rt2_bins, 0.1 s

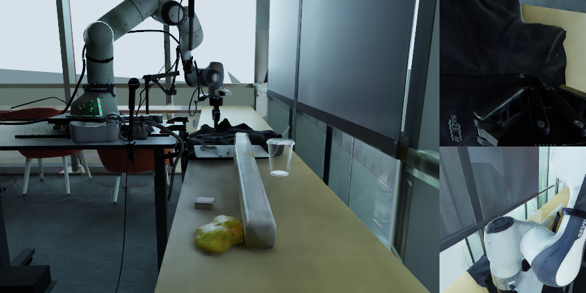R 489 408 44, -1 0 -100, -16 99 0, 6. Camera 512 -1566 365, 0 98 -22, 100 0 0

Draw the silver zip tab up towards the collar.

0 128 127 128 128 128 129 255
